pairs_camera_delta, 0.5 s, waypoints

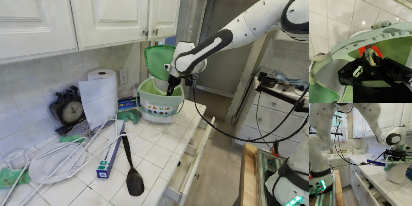R 80 -23 926, -23 82 53, -22 49 -84, 30. Camera 586, 7 -86 -50

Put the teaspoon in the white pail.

position x=+0 y=-2 z=+13 rotation rx=+2.2 ry=+0.2 rz=-0.1 grip=+11
